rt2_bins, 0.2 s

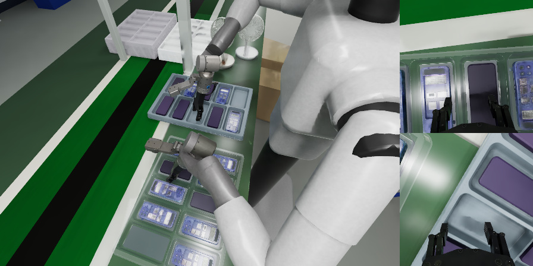R 367 -131 62, 15 13 -98, 49 -87 -4, 59. L 381 168 53, 43 -2 -90, -6 -100 0, 59. Camera 205 425 714, 15 -56 -81, -97 -25 0

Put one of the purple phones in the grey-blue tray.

0 141 112 128 128 127 141 46 128 123 127 128 128 128 46
